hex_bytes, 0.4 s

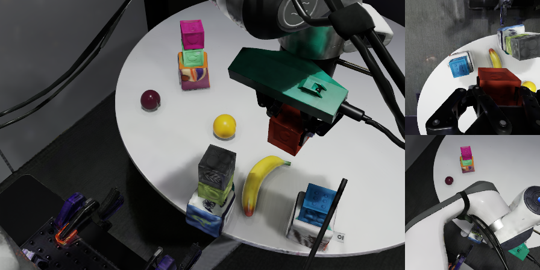R 136 462 394, -1 100 -2, -80 1 59, 45. Camera 754, 0 77 64, 100 0 0

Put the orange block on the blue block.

7C962A972800809721F25
